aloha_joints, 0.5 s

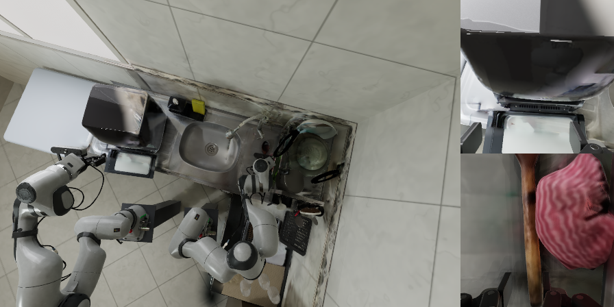R joints 63 -55 -112 -130 -83 127 15, 346 -607 154, 0 -15 -99, -16 -98 15, 35. L joints 3 -64 6 -159 3 125 8, 355 258 553, 51 0 -86, -4 -100 -2, 89. Camera 252 -401 1514, 15 1 -99, 6 -100 0
[0.045, -1.115, 0.112, -2.770, 0.061, 2.173, 0.132, 1.00, 1.097, -0.954, -1.959, -2.265, -1.443, 2.208, 0.255, 0.39]

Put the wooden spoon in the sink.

[0.045, -1.115, 0.112, -2.770, 0.061, 2.173, 0.132, 1.00, 1.108, -0.973, -1.947, -2.239, -1.406, 2.188, 0.207, 0.38]
